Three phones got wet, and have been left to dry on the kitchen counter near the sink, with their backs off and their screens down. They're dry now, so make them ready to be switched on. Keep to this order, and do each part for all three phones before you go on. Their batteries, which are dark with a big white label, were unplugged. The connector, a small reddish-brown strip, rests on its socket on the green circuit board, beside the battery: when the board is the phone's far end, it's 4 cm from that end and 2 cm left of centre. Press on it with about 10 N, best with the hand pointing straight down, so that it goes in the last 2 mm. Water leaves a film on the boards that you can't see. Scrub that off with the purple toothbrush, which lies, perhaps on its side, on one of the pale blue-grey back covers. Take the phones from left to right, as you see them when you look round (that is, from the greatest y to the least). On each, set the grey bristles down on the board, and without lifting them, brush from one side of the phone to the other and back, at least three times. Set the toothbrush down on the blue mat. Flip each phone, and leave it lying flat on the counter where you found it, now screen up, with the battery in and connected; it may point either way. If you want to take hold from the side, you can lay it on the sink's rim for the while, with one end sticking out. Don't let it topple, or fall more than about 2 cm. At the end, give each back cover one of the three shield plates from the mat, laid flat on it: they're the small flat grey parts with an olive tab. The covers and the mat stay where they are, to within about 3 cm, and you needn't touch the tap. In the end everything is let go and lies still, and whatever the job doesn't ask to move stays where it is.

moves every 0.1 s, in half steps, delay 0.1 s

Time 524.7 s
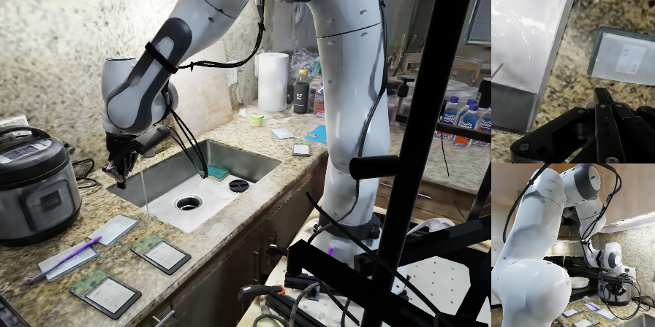C527 R412616437482598500477496403000e518487412

R432486234503420512500e480506424
R451486251503428512500e485506428
R471488292504438510500e491504440
R483490350503452508500e495504455
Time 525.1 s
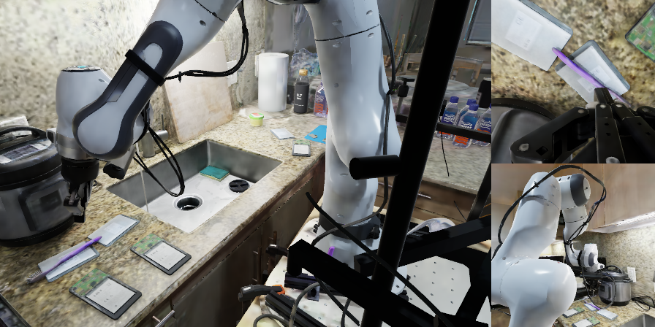C527 R403614397478597494516498401000e515488403

R491494409502466505500e498502469
R493496460502480505500e499502482
R495498491501490503500
R497500503
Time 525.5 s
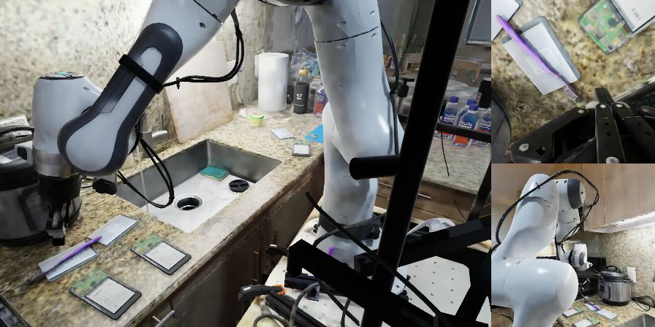C527 R402613381477597491532499405000e514488398

R497500503
hold
R497498497
R497498497
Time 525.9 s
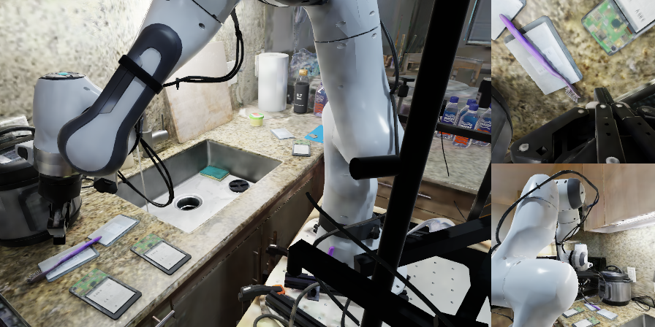C527 R401613382477597492533500406000e514489398

R497498497
hold
hold
hold
